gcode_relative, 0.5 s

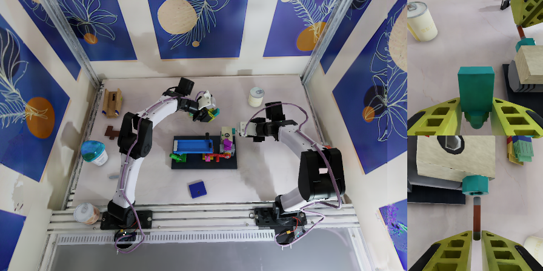R 353 -198 95, 43 49 -76, 87 -2 49, 7. L 438 -54 102, -2 -83 -56, -100 2 1, 25. Camera -169 -15 949, 51 1 -86, -2 -100 -2

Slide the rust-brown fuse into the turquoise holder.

T1 G91 G1 X0.5 Y4.1 Z0.4 A0.0 B0.0 C0.0 S0.0
T2 G91 G1 X0.0 Y0.0 Z0.0 A0.0 B0.0 C0.0 S0.0
